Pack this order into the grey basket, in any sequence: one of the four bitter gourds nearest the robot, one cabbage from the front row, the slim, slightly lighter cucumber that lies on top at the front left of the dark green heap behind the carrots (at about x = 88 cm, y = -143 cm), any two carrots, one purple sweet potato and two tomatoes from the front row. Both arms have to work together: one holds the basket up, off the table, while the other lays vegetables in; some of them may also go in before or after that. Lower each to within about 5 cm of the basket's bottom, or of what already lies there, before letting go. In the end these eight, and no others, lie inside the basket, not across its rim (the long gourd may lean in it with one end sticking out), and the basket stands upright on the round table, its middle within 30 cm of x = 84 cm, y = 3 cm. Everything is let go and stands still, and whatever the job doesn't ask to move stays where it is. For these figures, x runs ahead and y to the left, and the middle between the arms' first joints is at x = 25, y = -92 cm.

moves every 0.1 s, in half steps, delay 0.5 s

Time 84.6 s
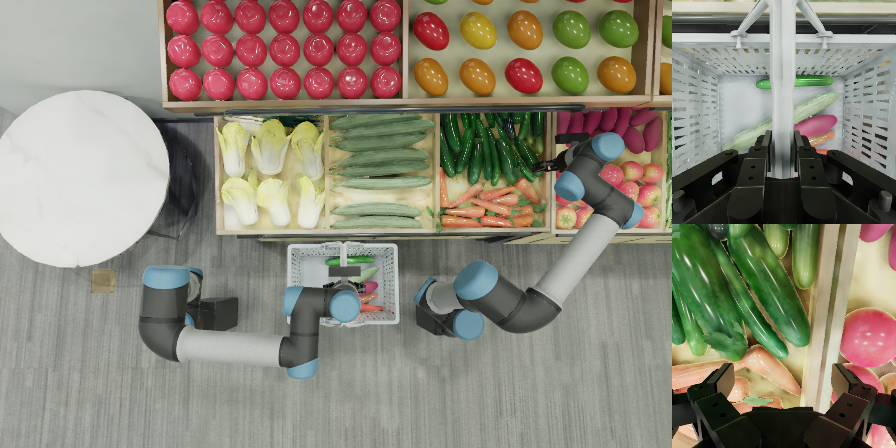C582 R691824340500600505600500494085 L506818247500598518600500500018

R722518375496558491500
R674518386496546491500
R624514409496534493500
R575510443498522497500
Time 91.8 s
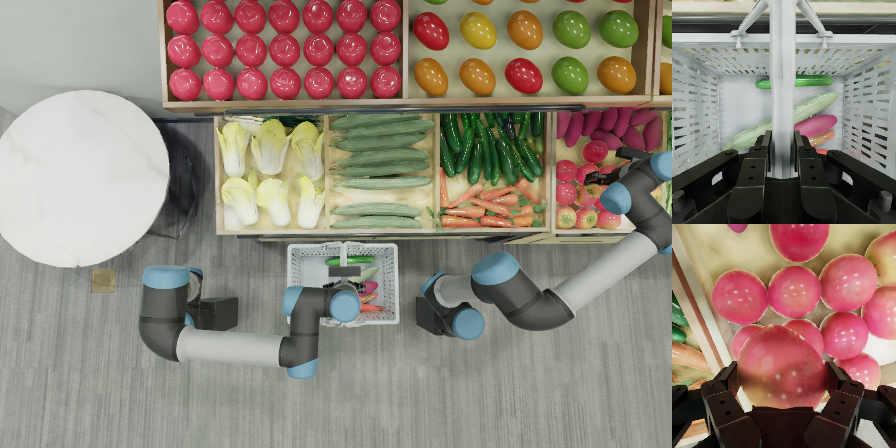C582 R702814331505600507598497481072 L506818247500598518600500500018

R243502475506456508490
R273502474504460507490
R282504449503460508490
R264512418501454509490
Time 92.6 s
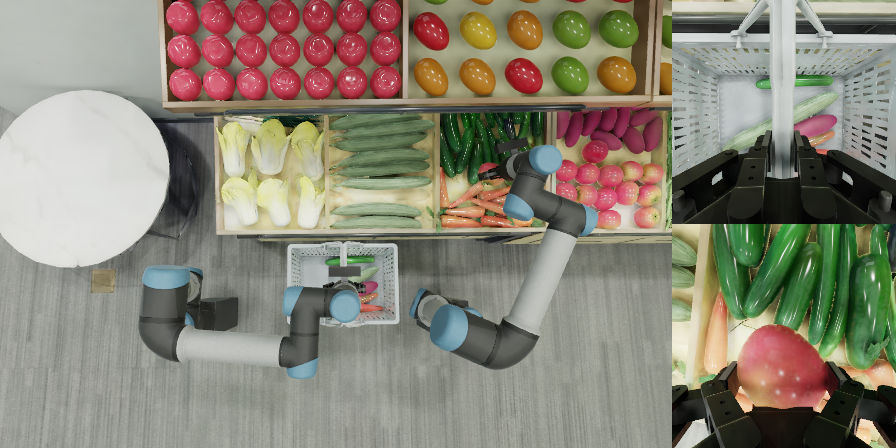C582 R625813335492599513596504528072 L506818247500598518600500500018

R357518377500462507490
R361522355500460507490
R332532300499446510490
R369530309499452510490
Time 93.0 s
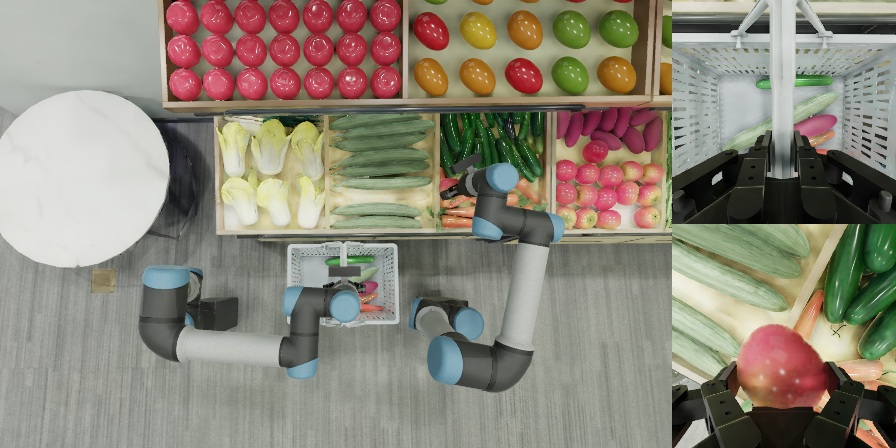C582 R583815316482598511583509555072 L506818247500598518600500500018

R401530323498456508490
R427528344498464508490
R449524370497470507490
R467518404498478504490
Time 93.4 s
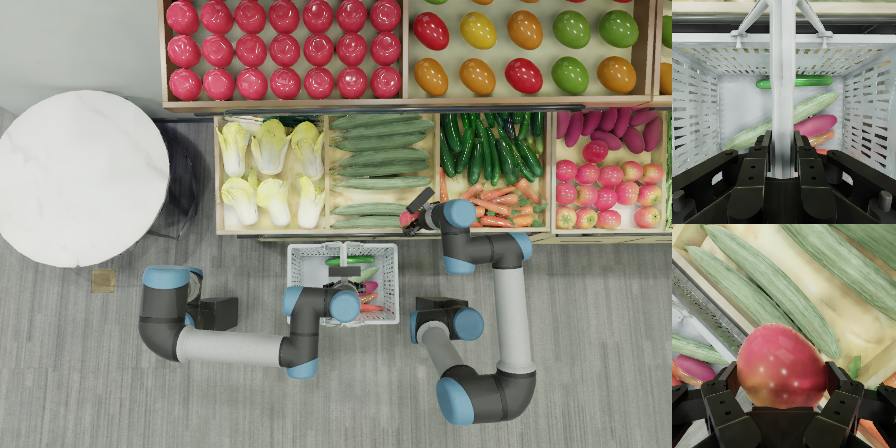C582 R556819289475597505565513575072 L506818247500598518600500500018

R483512442498486501490
R492508474498494501490
R497504492
R499504498
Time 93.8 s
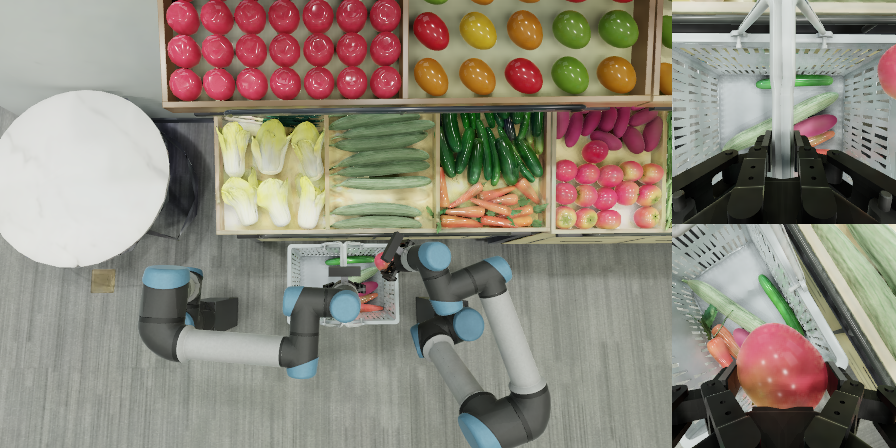C582 R541824260469595497544517588072 L506818247500598518600500500018

hold
hold
hold
hold
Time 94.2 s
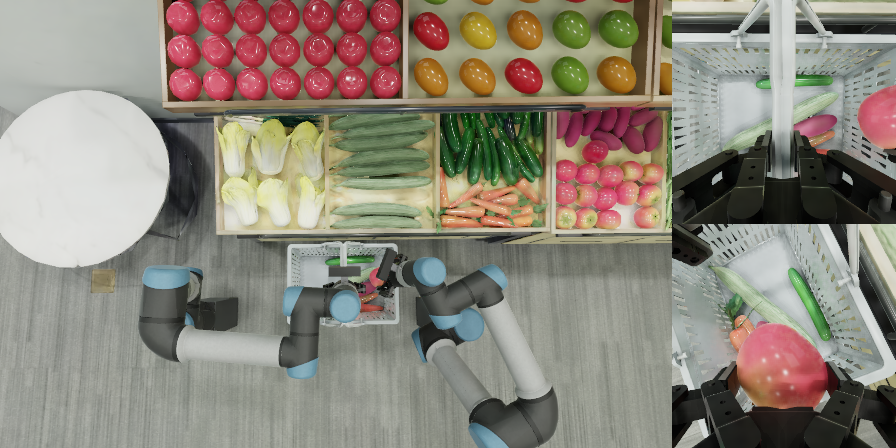C582 R538825253468595495539518590072 L506818247500598518600500500018

R498510501501500497490
R492536510504500495490
R485572520506500491490
R479606526511502488490
R477626523513502484490
R478632515516502484490
R482628505514502486490
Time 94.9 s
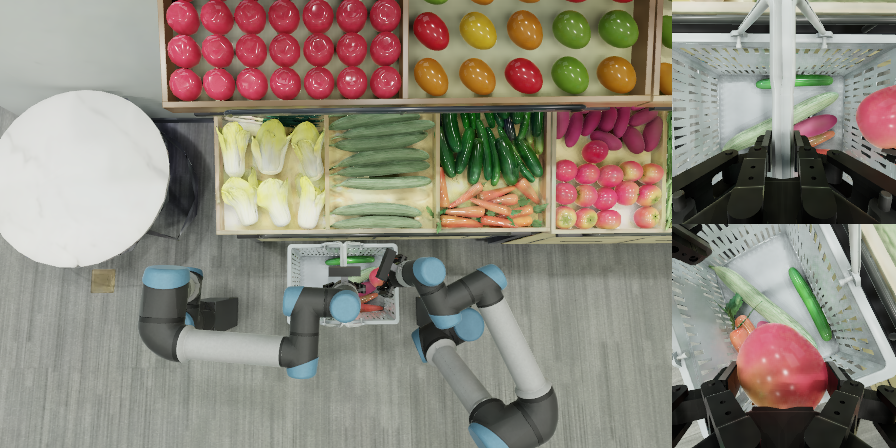C582 R538827253470595495539517591072 L506818247500598518600500500018

R487614499515502490490
R491590494512502492490
R497558495508502494490
R499524496
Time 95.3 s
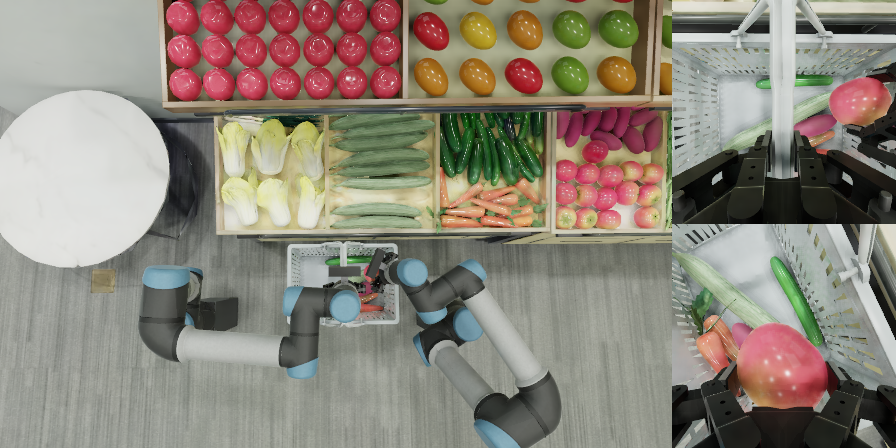C582 R534848257478598503541506591072 L506818247500598518600500500018

R500506500
hold
hold
hold
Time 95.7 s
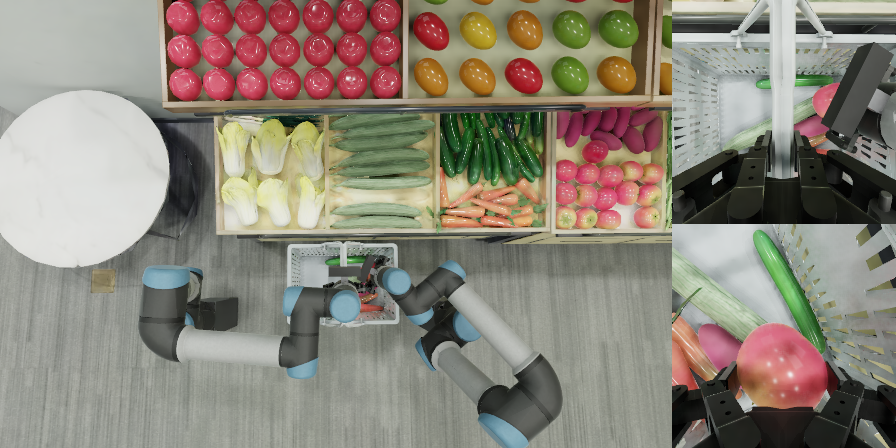C582 R532866257484598511542497591072 L506818247500598518600500500018

hold
R500498500501500502514
R500498500501500502513
R500498500500500500513
R500500500500500500509
R499492496501494502500
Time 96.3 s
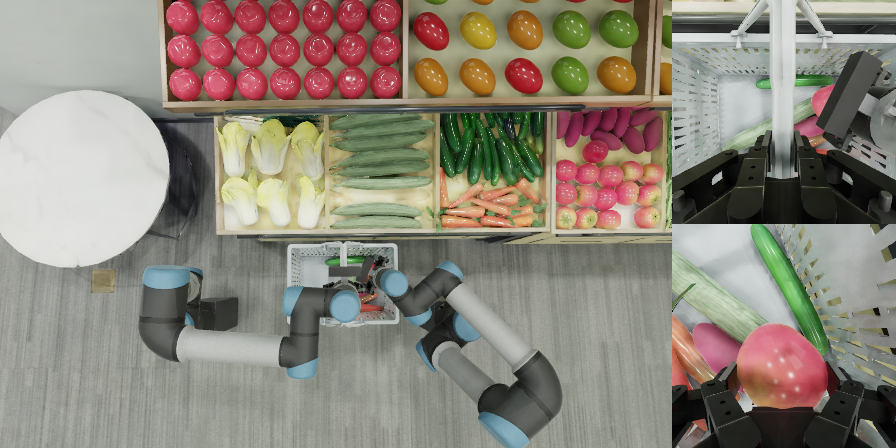C582 R532867256484598511542496590071 L506818247500598518600500500018

R501484490502488503500
R500472483504476507500
R501466480506470508500
R502458474508464512500
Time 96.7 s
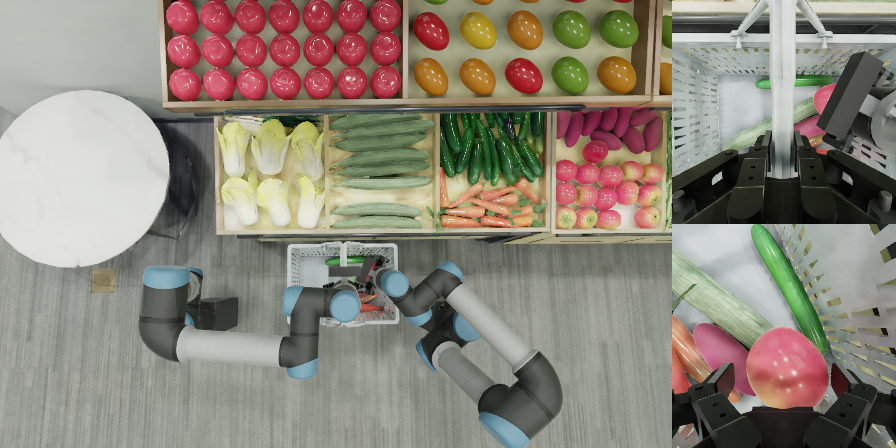C582 R532866256484598512542496590085 L506818247500598518600500500018

R503458472508462512500
R503456469508460512500
R503456469509460511500
R502456467512462511500
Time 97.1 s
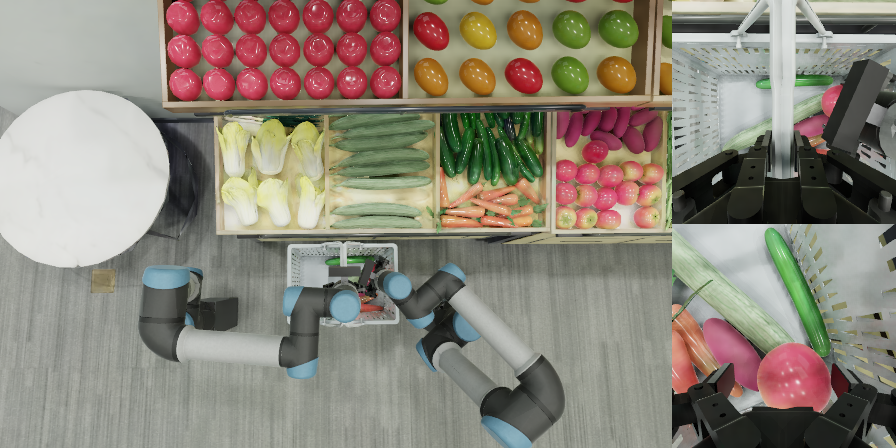C582 R532862254479597512531495595085 L506818247500598518600500500018

R502456467513462513500
R502460467513464513500
R504462466515464512500
R503466469514466510500
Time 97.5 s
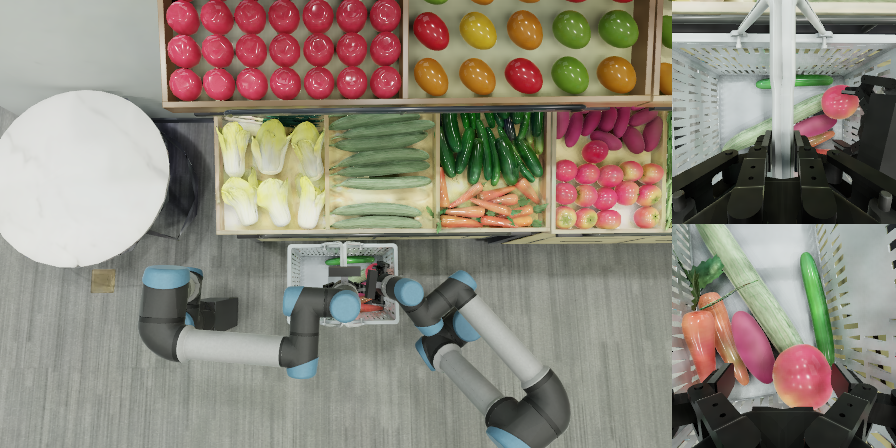C582 R533855248470595510507491599085 L506818247500598518600500500018

R504468471514468510500
R503476479510478508500
R503482483509484506500
R502494492504492502500
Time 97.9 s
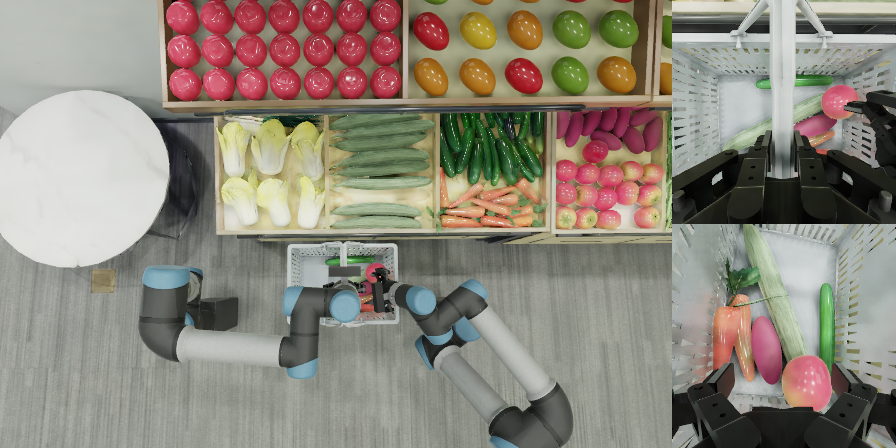C582 R533847242459591511485482597085 L506818247500598518600500500018

R502498496
hold
hold
hold
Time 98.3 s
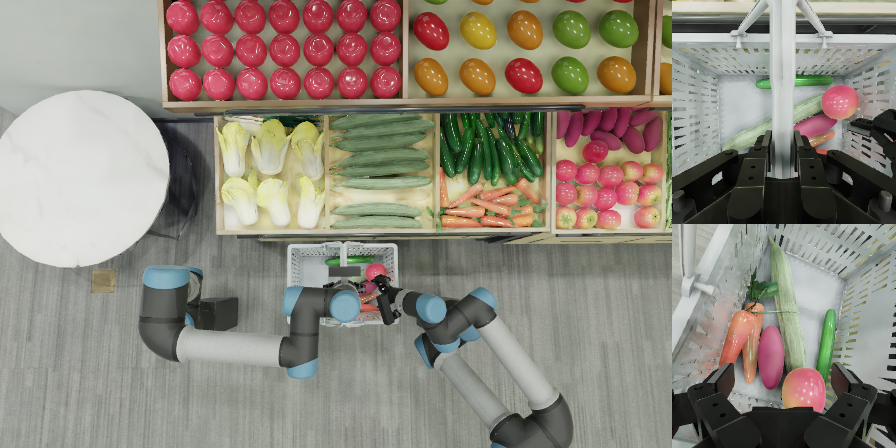C582 R533842238453588511471473592085 L506818247500598518600500500018

hold
R502498506499502498500
R502490525496508498500
R506480556495516496500
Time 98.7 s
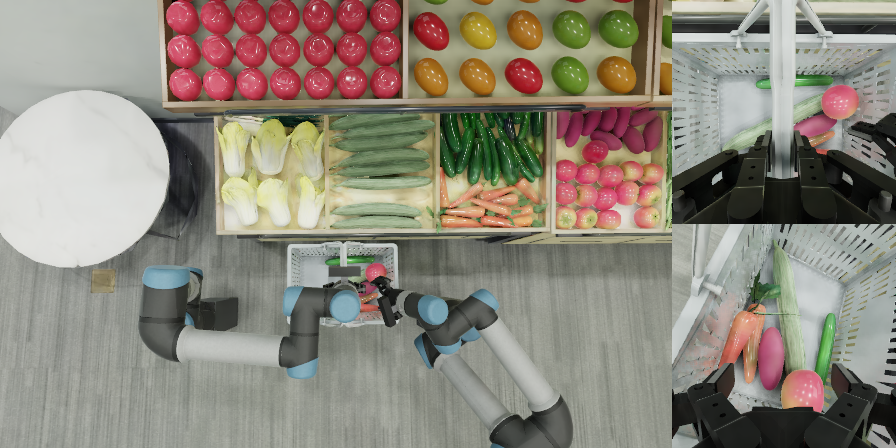C582 R533841237453587510469472591085 L506818247500598518600500500018

R511468589492524496500
R522460618491532494500
R536452647487540492500
R554446671484546491500
R578444691483552492500
R604444705481556493500
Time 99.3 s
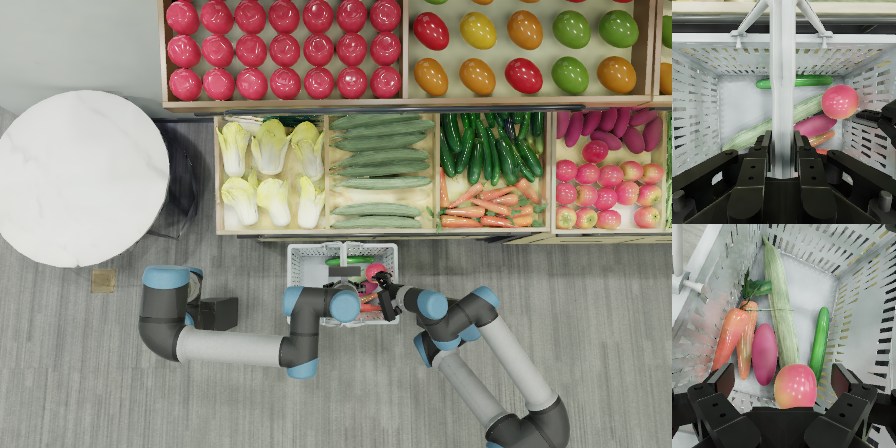C582 R534838246455589512476476594085 L506818247500598518600500500018

R637446714478562493500
R672450717475564495500
R710456708474568498500
R746464694474568501500
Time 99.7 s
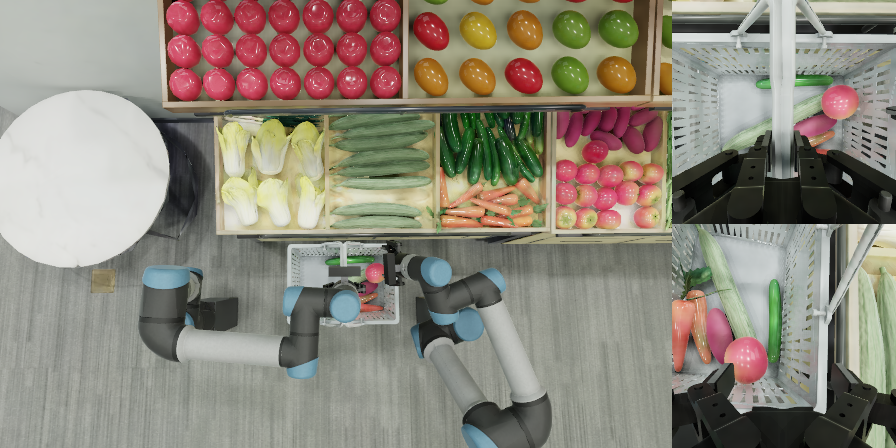C582 R543829275463592514502485599085 L506818247500598518600500500018

R667478616483544500500
R685484600483544500500
R728488592479552502500
R706492581483546504500
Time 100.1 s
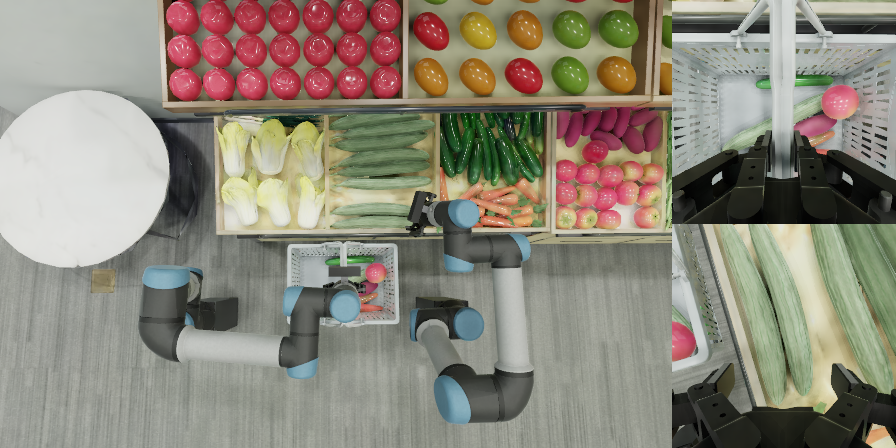C582 R572820314472595513540499592085 L506818247500598518600500500018

R715498555484546506500
R751504533483550507500
R724502528483544504500
R719510500484542506500
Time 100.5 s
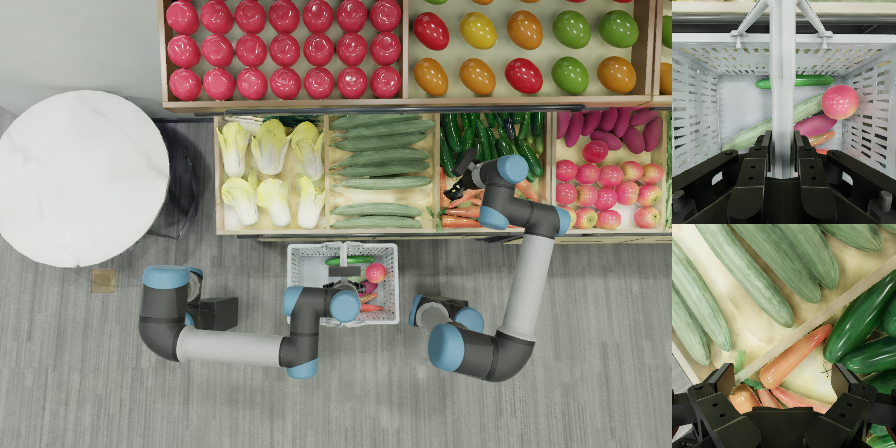C582 R611816336475596510568510573085 L506818247500598518600500500018

R744516476484548508500
R715514476487542509500
R701518454487538509500
R714524431487542509500
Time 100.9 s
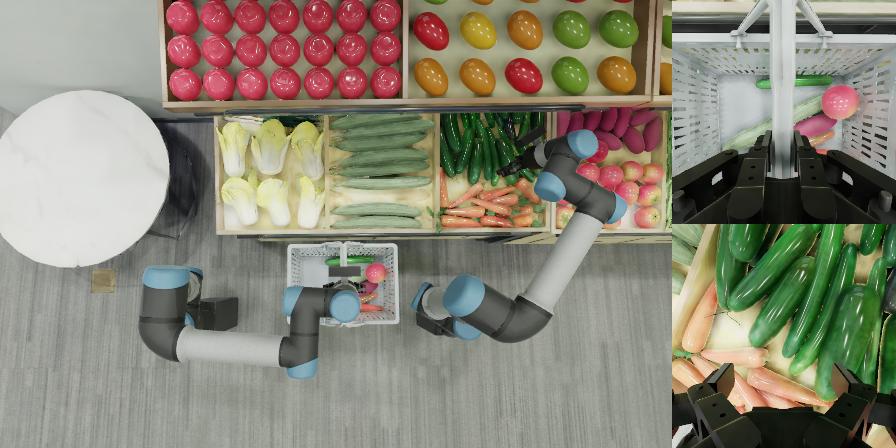C582 R654816344474596507586520548085 L506818247500598518600500500018

R688520436488536508500
R664524426491534508500
R665526408491534508500
R708536375489544512500
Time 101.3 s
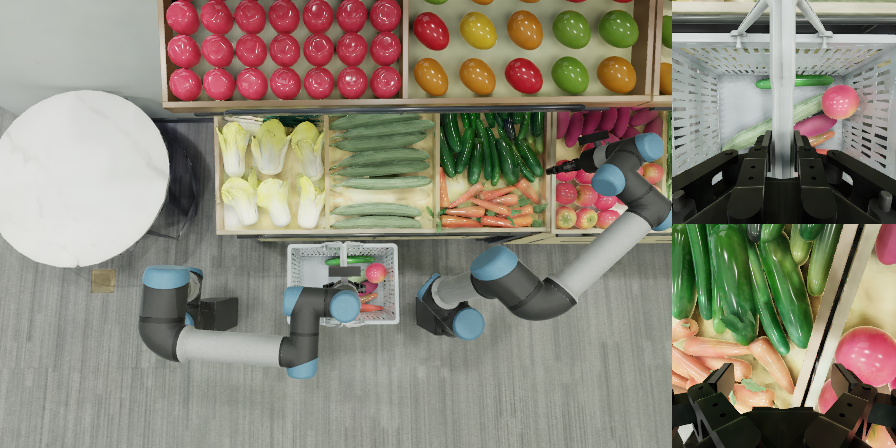C582 R687818340471595506593527525085 L506818247500598518600500500018

R669532379491536511500
R632528395492530510500
R592522419494522506500
R555514449496514505500
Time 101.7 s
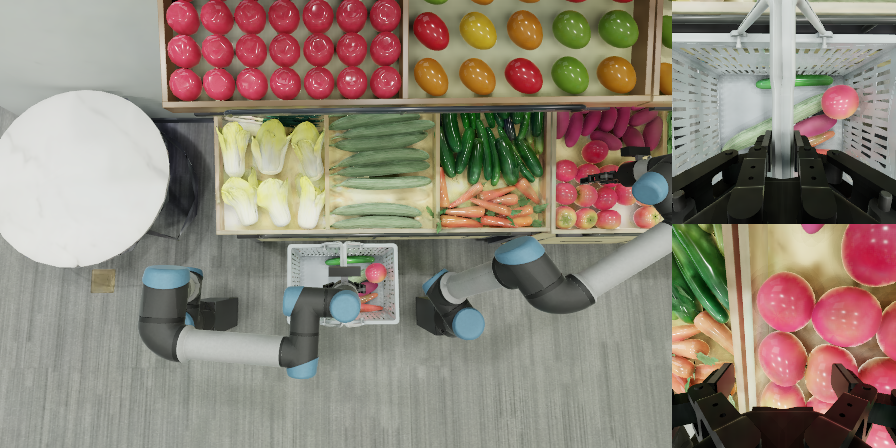C582 R724823325467594507594533499085 L506818247500598518600500500018

R526508478498506501500
R508504494
hold
hold
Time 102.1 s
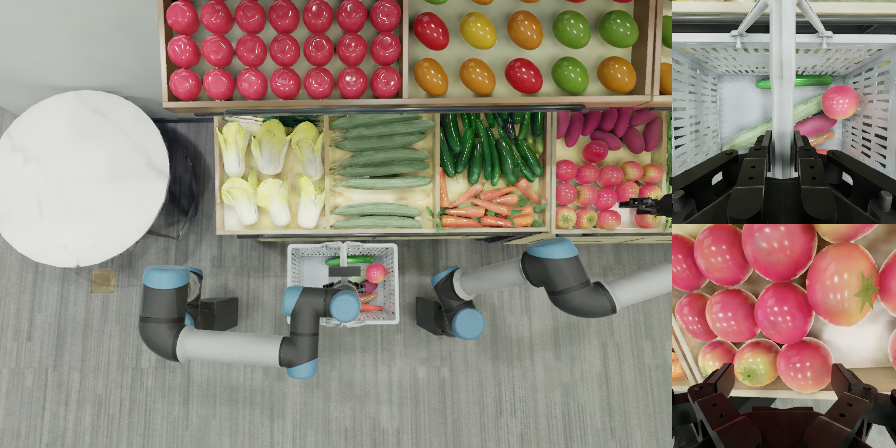C582 R750828306463592510590539478085 L506818247500598518600500500018

hold
R496510501499500503500
R492522503
R489530502501500504500
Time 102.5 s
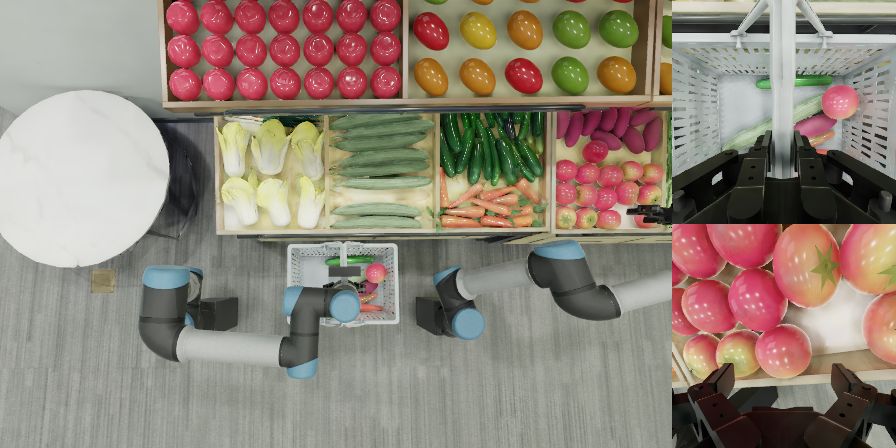C582 R753829303462592510589539476085 L506818247500598518600500500018

R492524503
R491522504501498504500
R489524505
R487528506501498504500
R487530506501500504500
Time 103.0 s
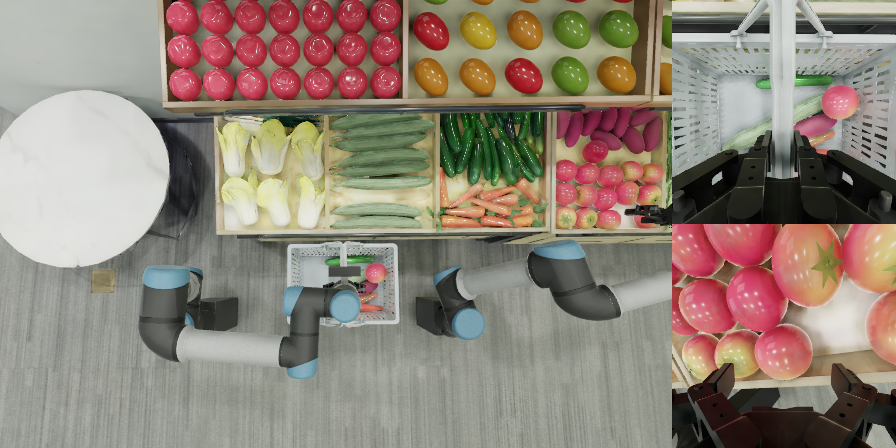C582 R752832303461591510588541476085 L506818247500598518600500500018

R487530506
R487528506499500503500
R486526507
R486524507
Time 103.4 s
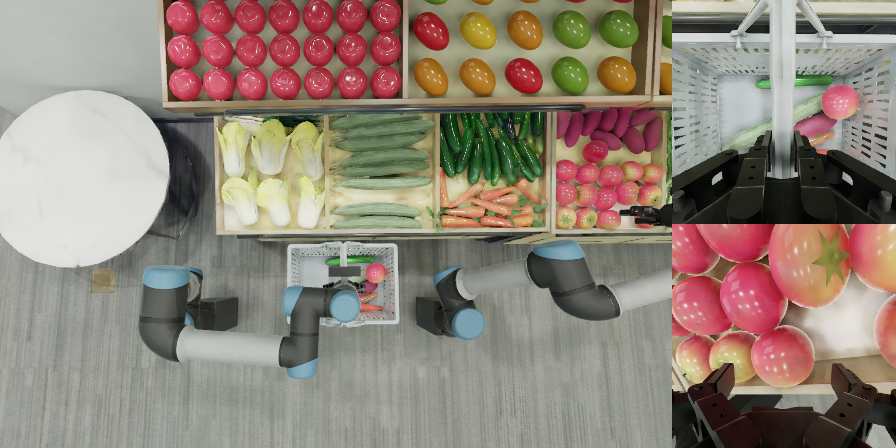C582 R751837303459590510587543476085 L506818247500598518600500500018

R483528507501500502500
R484528506
R489518505
R489518505
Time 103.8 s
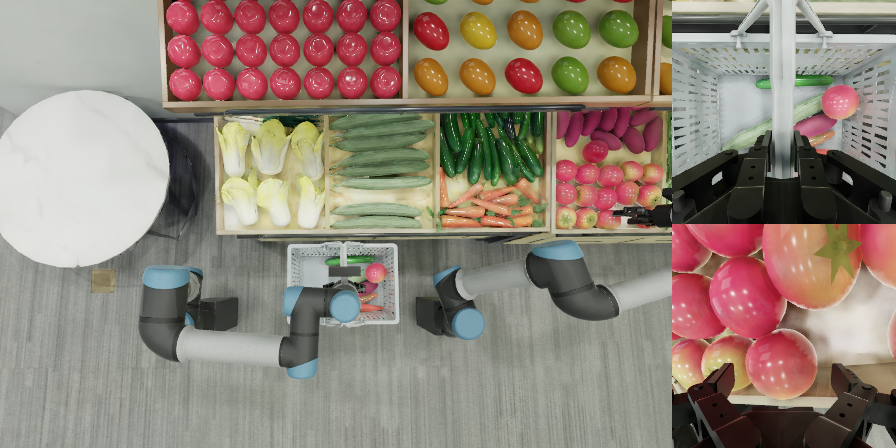C582 R749842304457590510586544476085 L506818247500598518600500500018

R486518507
R484524508
R490512507
R495504503
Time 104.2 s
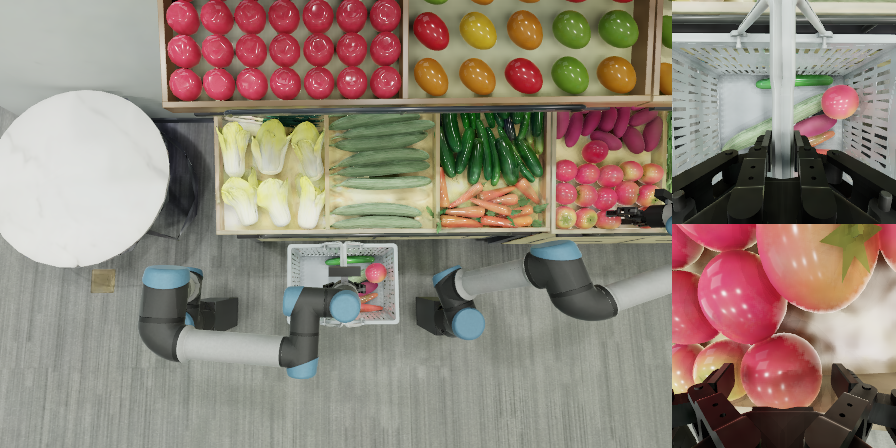C582 R746847304456589510586545476085 L506818247500598518600500500018

R498496504500498500460
R498496504500498500460
R498496504500500500460
R497500502500500500460
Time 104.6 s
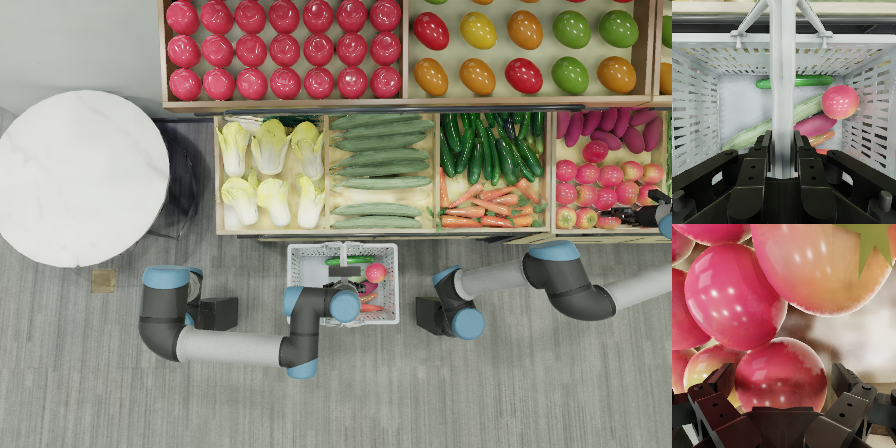C582 R745851305456589510586545476085 L506818247500598518600500500018

R497502502500500500460
R498502501500498500460
R498500501500500500460
hold
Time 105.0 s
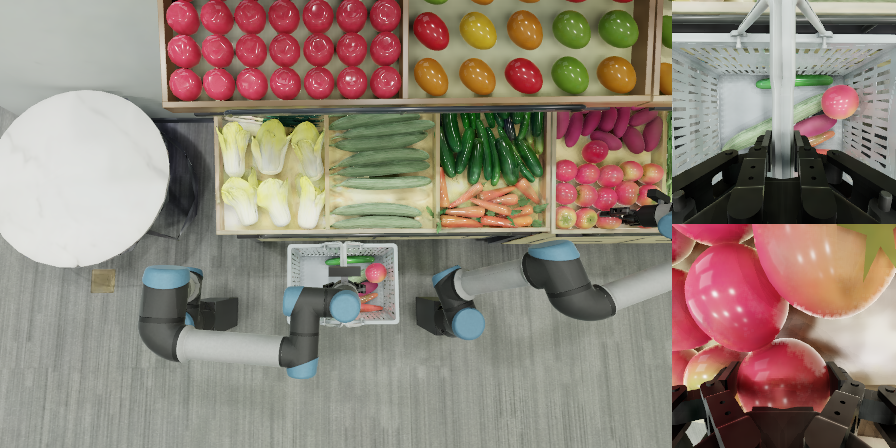C582 R745851305456589510586545476071 L506818247500598518600500500018

hold
hold
hold
R503484501
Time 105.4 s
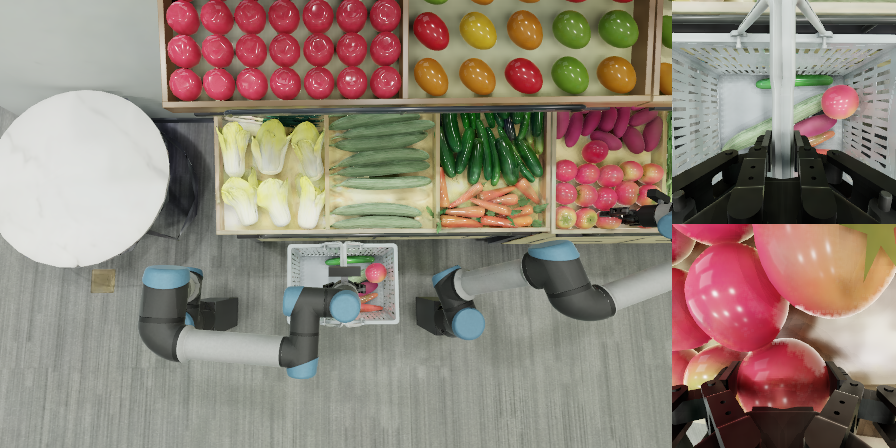C582 R745851305456589510586545476071 L506818247500598518600500500018

R506468501
R511440498
R512424497501498497490
R504404488502492489490
R493398483502488482490
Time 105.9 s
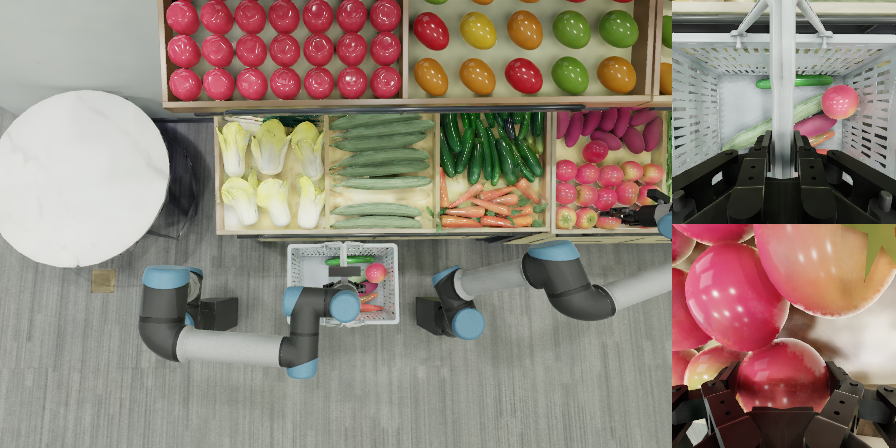C582 R744850305456589510586545476071 L506818247500598518600500500018

R485402478503486479490
R485412481502486482490
R487434485503490486490
R491450489502492489490
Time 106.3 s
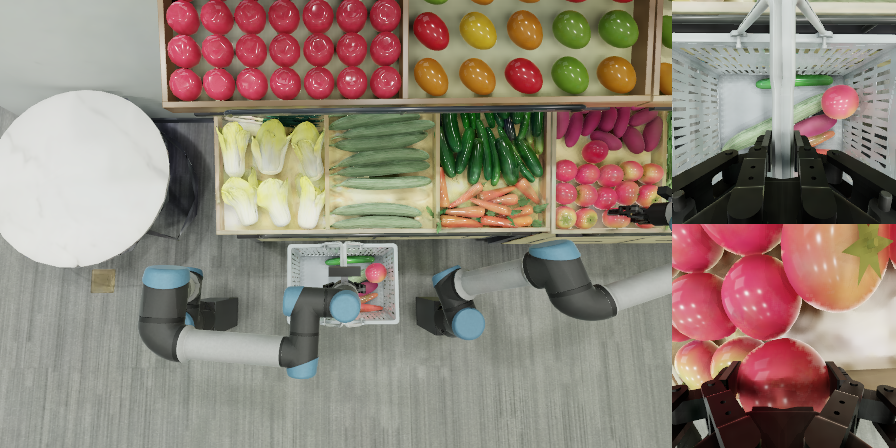C582 R746837305457590510587544478071 L506818247500598518600500500018

R496472493500496493490
R499486496
R500494500
R500494500
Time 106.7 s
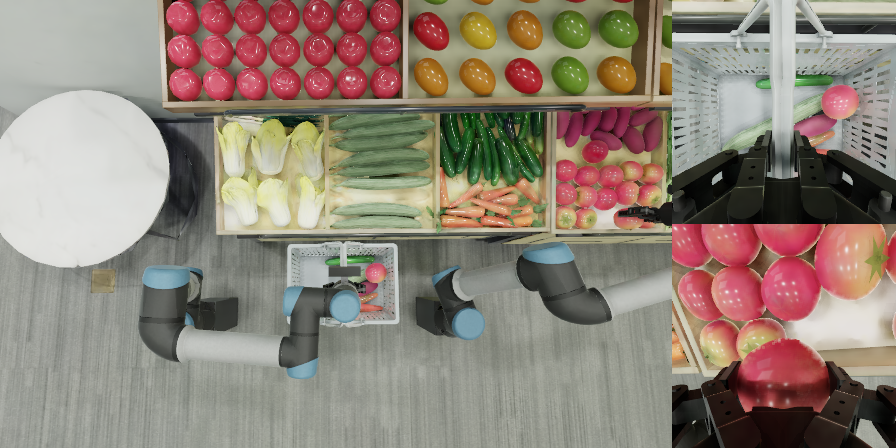C582 R743822301467594508593534486071 L506818247500598518600500500018

R500494500
R502496499
hold
hold
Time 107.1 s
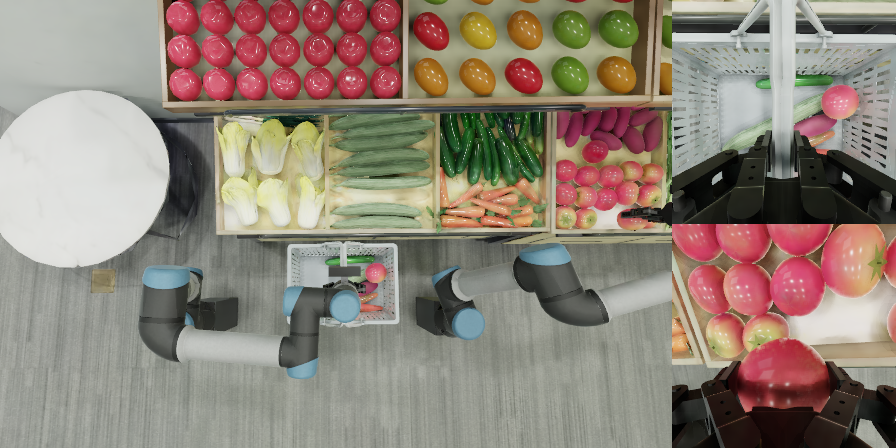C582 R742819301469595507594531488071 L506818247500598518600500500018

hold
R492498506
R466496528503492501490
R428492558504484499490
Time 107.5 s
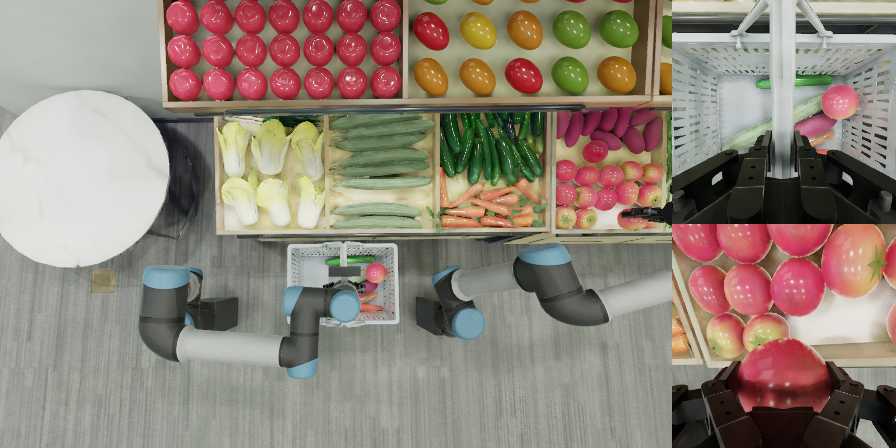C582 R742818301470595507594531488071 L506818247500598518600500500018

R383490588507472500490
R341488607510466501490
R299486616513456501490
R260488613513450501490
R225490600514444503490
R195494577515440504490
R299496541509460503490
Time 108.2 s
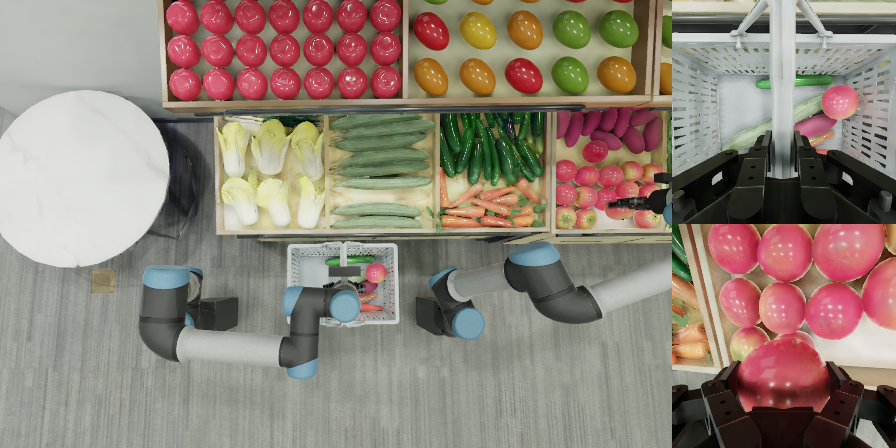C582 R724817314469595506595531503071 L506818247500598518600500500018

R286500519509458503490
R250506497513450505490
R279506494511456505490
R283508468512454507490
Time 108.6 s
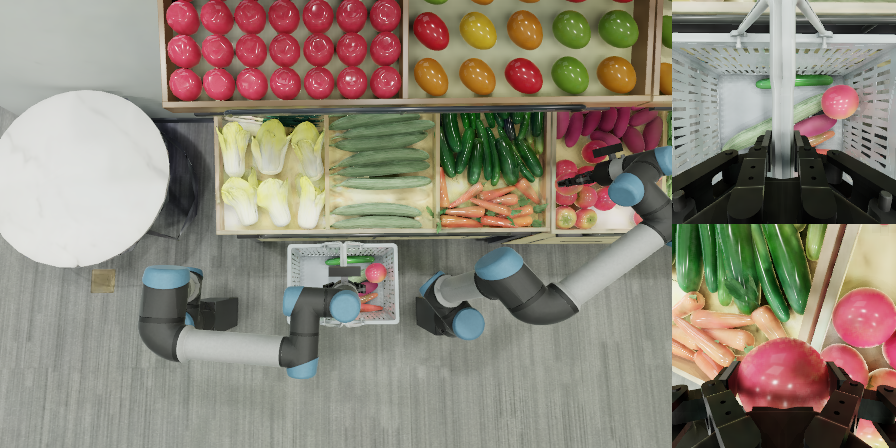C582 R676814333466594503588531537071 L506818247500598518600500500018

R256514435512448507490
R286514439510454508490
R302516416510454508490
R292524384509448511490
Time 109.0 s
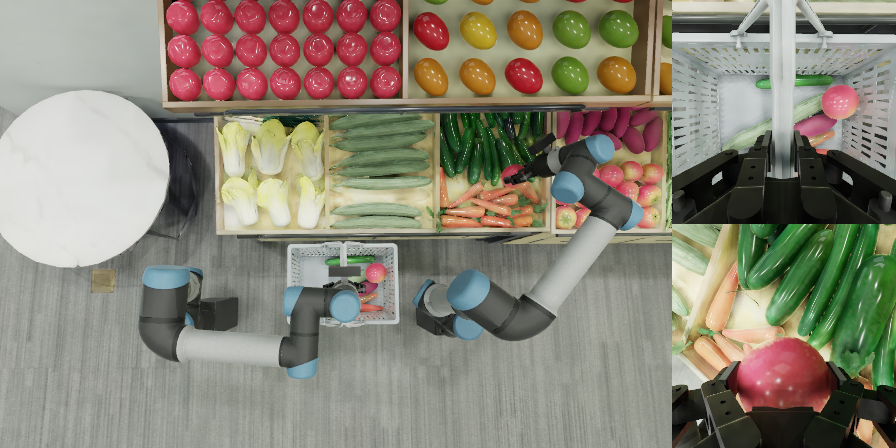C582 R634815334463593500572529563071 L506818247500598518600500500018

R318522394508454509490
R340524381508456509490
R343530352508452509490
R305544292511436512490
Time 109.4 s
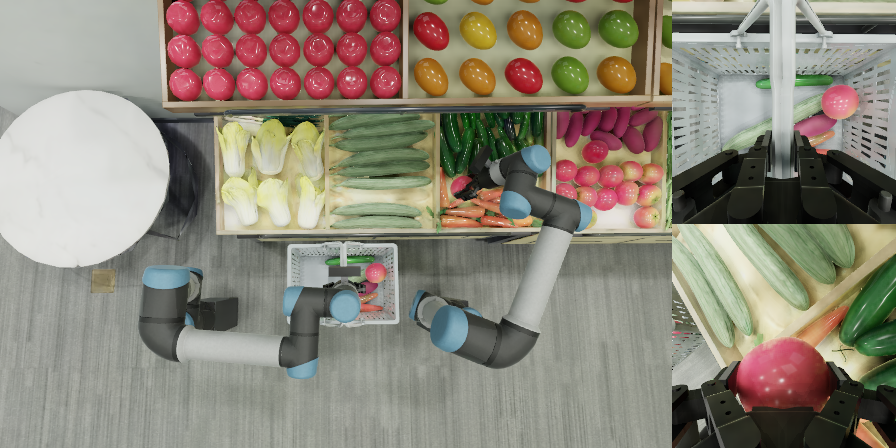C582 R600817325460592495553527580071 L506818247500598518600500500018

R345544291509440513490
R381546301507444514490
R411544317504450514490
R436540340504458509490
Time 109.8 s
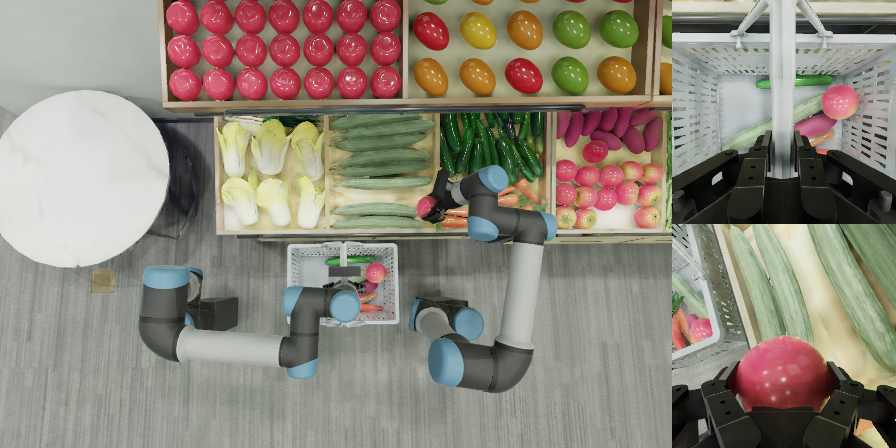C582 R564821300458590487522524595071 L506818247500598518600500500018

R457534368503466508490
R475526401502476506490
R486518440501486504490
R493508476499494503490
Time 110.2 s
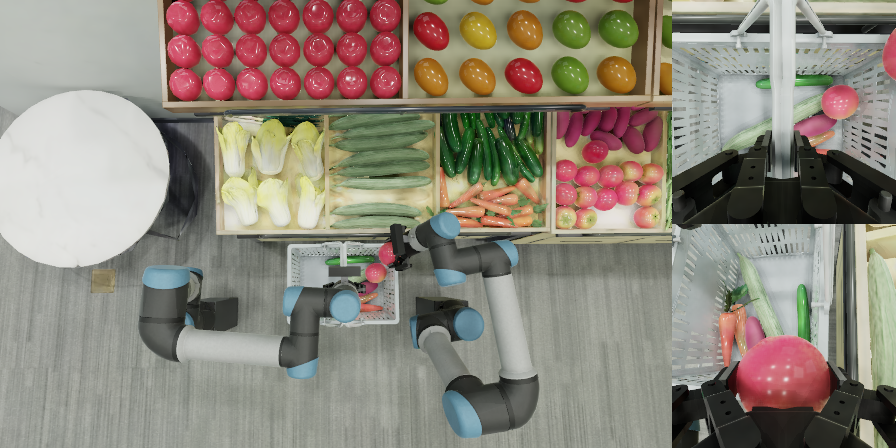C582 R540829263457587476485519597071 L506818247500598518600500500018

R498504494
hold
hold
hold
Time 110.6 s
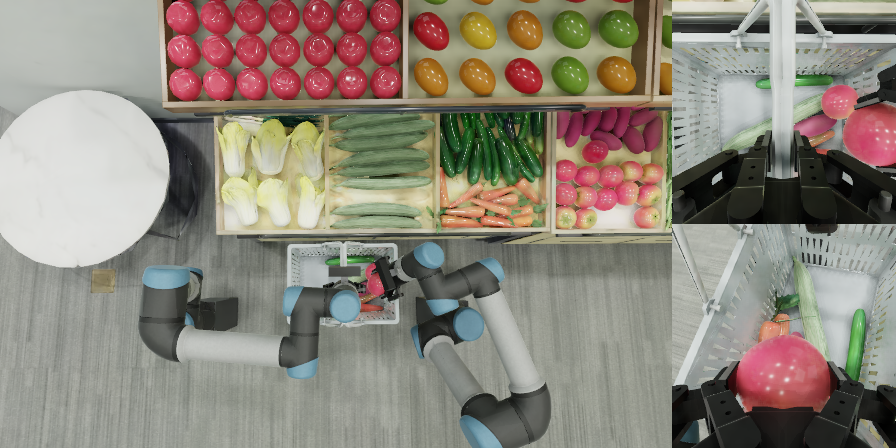C582 R534834243458586470468517593071 L506818247500598518600500500018

hold
hold
hold
hold
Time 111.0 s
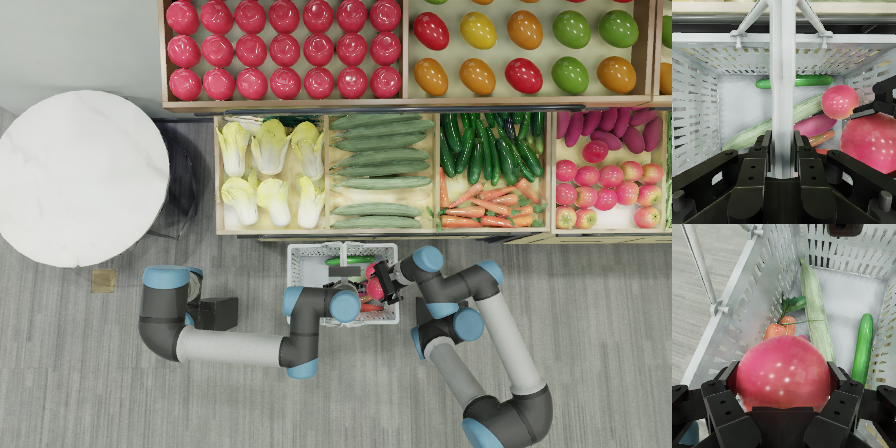C582 R534834243458586470467517593071 L506818247500598518600500500018

R496520498497496495490
R488570489489484488490
R481630472480470477490
R482668452474462472490
R490664442475462471490
R498618451483472478490
R499556474493486490490
R500514493
hold
